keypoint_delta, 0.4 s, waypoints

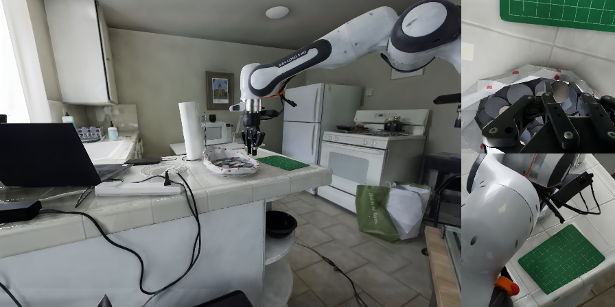R 86 172 811, 1 100 -1, 59 -1 -81, 29. Camera 237, 0 21 98, 100 2 0

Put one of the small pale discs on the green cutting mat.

R580507534493499485499501520
